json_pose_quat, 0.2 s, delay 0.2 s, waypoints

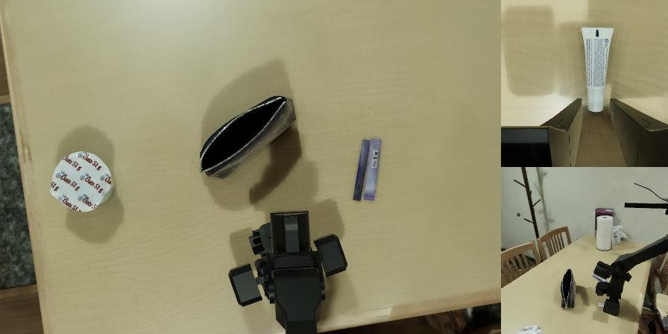R 350 -22 23, 9 2 -100, 20 -98 0, 24. Camera 434 18 1213, 8 0 -100, -13 -99 -1
{"arm": {"position": [0.350, -0.022, 0.023], "rotation": [0.005, -0.994, -0.102, -0.044], "gripper": 0.024}}

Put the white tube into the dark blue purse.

{"arm": {"position": [0.348, -0.022, 0.025], "rotation": [0.023, -0.976, -0.103, -0.192]}}
